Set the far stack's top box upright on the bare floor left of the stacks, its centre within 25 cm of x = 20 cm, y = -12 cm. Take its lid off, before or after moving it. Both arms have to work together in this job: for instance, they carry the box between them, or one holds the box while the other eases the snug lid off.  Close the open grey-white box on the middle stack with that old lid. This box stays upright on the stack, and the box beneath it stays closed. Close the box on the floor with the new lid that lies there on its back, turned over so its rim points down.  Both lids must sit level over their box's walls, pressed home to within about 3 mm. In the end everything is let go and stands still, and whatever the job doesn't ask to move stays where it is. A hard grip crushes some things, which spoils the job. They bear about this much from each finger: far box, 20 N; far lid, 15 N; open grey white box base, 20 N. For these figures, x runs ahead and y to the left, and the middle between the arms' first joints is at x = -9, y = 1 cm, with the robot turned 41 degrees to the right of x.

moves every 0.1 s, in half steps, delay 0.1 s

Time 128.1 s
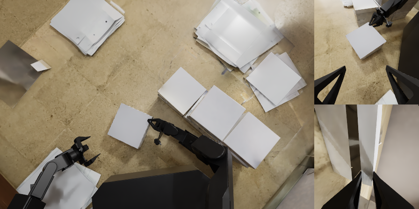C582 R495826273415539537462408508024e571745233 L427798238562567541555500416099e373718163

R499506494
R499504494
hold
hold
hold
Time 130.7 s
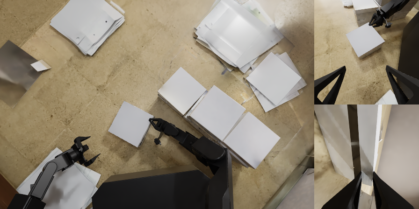C582 R497828274418538542463408512024e571747232 L427798238562567541555500416099e373718163

R503506505
R505504505
R505504505
R505504505
R505504505
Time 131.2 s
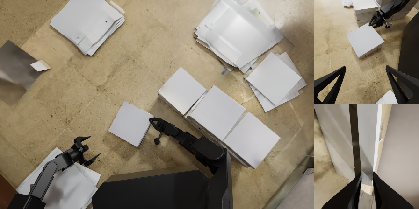C582 R497829274418538542463408512024e570747231 L427798238562567541555500416099e373718163

R506502503
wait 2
R506500501
R509500497
R509500495
R505500493
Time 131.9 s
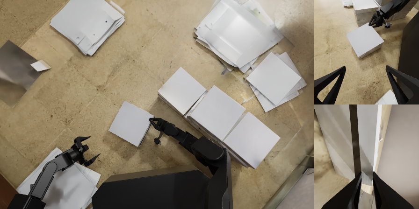C582 R497829275418538543463408512024e570747231 L427798238562567541555500416099e373718163

R511500494
R515502492
R513502492
R509502493
R505500493
